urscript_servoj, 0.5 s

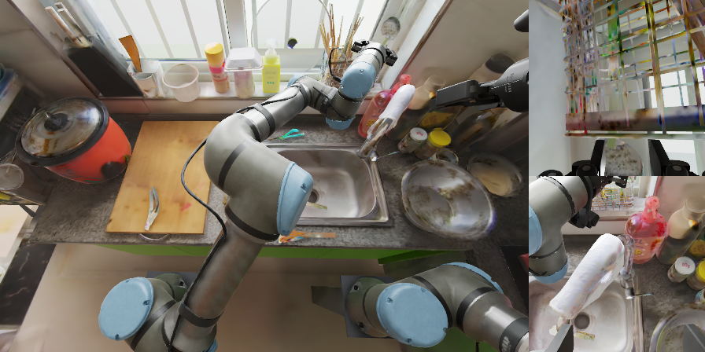R joints -73 -54 -110 -77 83 15, 376 -369 609, 52 1 -85, 0 -100 -1, 88. L joints -125 -146 -52 4 97 -178, 765 -354 478, 85 -44 -28, 48 88 7, 41. Camera 51 -1 941, 44 2 -90, 2 -100 -2
servoj([-1.2671, -0.9359, -1.9224, -1.3457, 1.4431, 0.2642]) # right
rq_move(0) # right
servoj([-2.1859, -2.5550, -0.9108, 0.0662, 1.6870, -3.1045]) # left
rq_move(137) # left

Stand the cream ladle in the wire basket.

servoj([-2.1872, -2.5218, -0.9302, 0.0575, 1.6883, -3.1058]) # left
rq_move(138) # left
